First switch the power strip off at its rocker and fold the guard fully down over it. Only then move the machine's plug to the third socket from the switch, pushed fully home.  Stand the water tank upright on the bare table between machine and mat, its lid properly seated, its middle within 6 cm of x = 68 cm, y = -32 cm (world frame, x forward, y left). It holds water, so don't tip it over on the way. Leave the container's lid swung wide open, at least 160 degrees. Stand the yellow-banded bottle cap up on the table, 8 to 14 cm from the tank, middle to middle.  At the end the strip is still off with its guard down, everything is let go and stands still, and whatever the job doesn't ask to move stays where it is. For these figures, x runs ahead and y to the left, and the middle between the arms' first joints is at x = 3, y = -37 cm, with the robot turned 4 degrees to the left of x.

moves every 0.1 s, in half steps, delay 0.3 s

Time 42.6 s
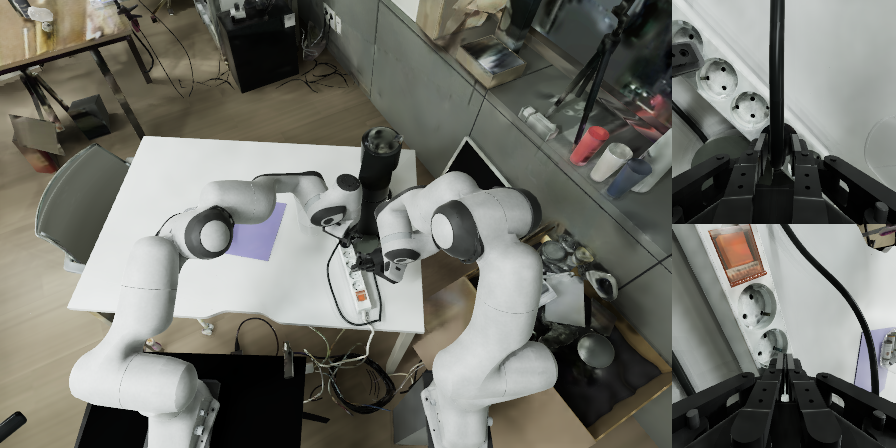C558 R516817401432573507427432509002e573667353 L509816427500600500413500550021e420703367

R500502504 L500500500500500500479
R497504508503498501499 L500500500500500500479
R497508508 L501500502500500500473
R497510508 L500502500500500500480
R497512508 L500502500500500500479
R498516507 L500502500500500500479
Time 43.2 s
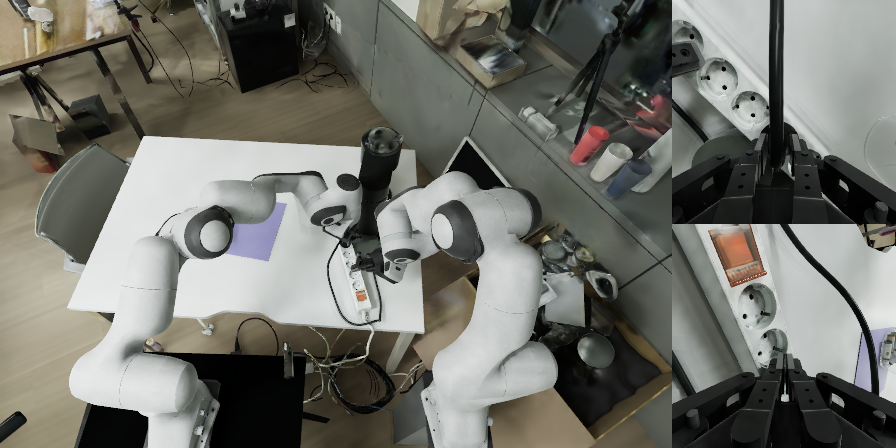C558 R516817401432573507427432509002e573667353 L509816427500600500413500550020e420703367

R500520504500498500499
R501524502
R504532499499496498499
R507540495499496496499
R510548492498496494499
R513556489497496493499
R514562486495496493499
R517568483494496491499
R517568483494496491499 L499490498
R517568483494496491499 L499480496
R517568483494496491499 L498468494
R517568483494496491499 L497456493
R518568484494496491499 L497444493
R517568483494496491499 L498434494
R518568484494496491499 L498424494
R518568484494496491499 L501418497
R519568484494496491499 L504414499
R520568486494496491499 L500426496
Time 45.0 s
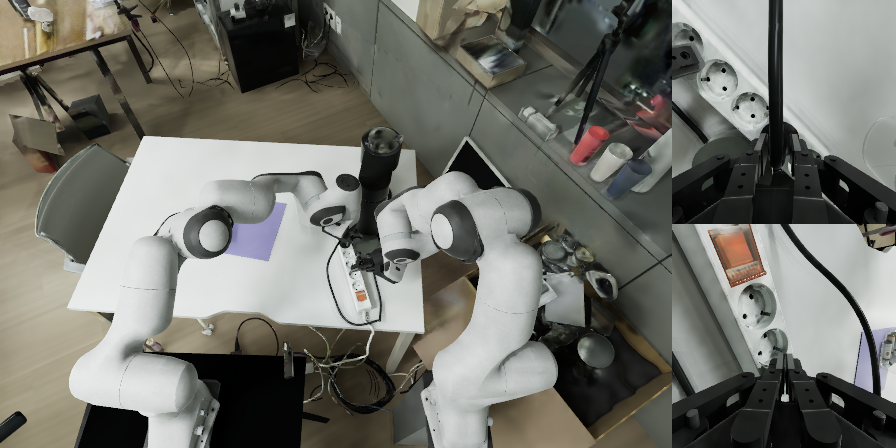C558 R516817401432573507427432509002e573667353 L509815427500600500414500550020e419702367

R520568486494496491499 L498446490
R519568484494496491499 L494460485493498503490
R519568484494496491499 L494466485492498501490
R519568484494496491499 L493466488492498501490
R519568484494496491499 L493466488492500501490
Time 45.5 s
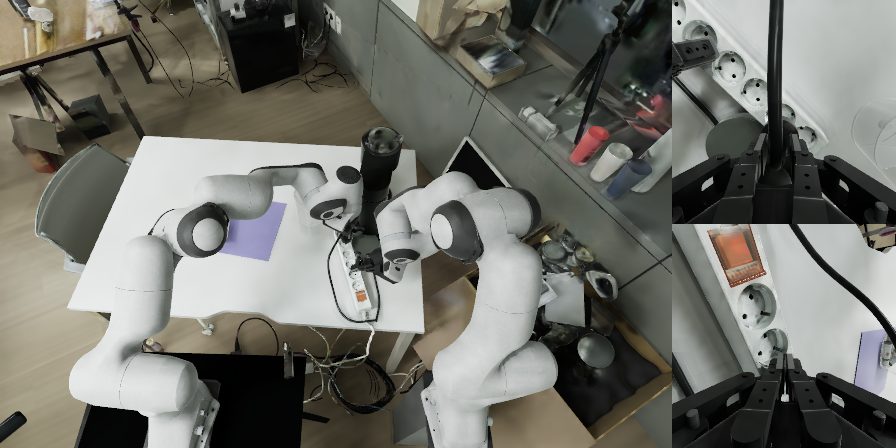C558 R516817401432573507427432509002e573667353 L510806429501600503414499550020e418698365

R520568486494496491499 L493470488493500503490
R519568484494496491499 L492472486493500503490
R519568484494496491499 L494474485493500503490
R519568484494496491499 L494476485493500503490
R520568486494496491499 L494476485493500503490
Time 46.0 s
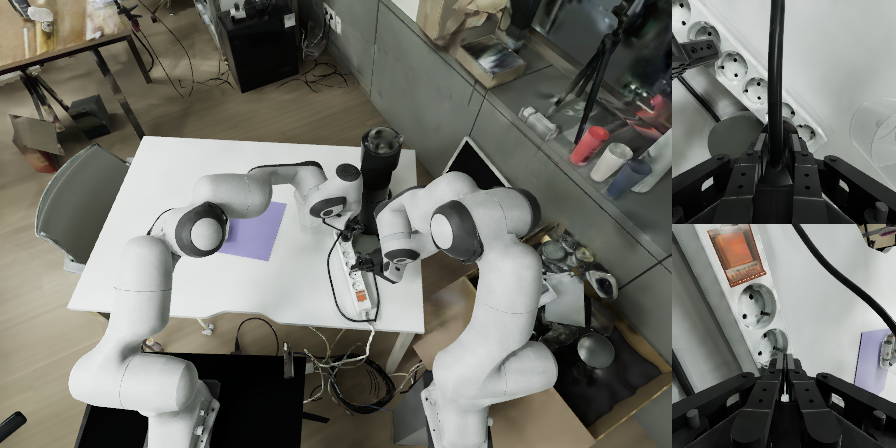C558 R516817401432573507427432509002e573667353 L510804429501600503413499550020e418697365

R519568484494496491499 L496478489
R519568484494496491499 L498484494
R519568484494496491499 L497492497
R520568486494496491499
R520568486494496491499 L497506499
